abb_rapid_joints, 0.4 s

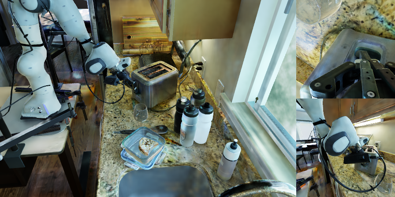R joints 2 6 -10 -154 -9 194 -35, 536 -53 112, 54 -6 -84, -48 80 -36, 0. Camera 474 -1119 837, 10 80 -59, 99 -12 0
MoveAbsJ [2.1,6.5,-9.7,-154.3,-8.8,194.1,-34.7], vmax, fine, tool0;
g_MoveTo 0.0;

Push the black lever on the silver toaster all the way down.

MoveAbsJ [1.6,8.1,-9.2,-154.2,-9.3,193.8,-34.1], vmax, fine, tool0;
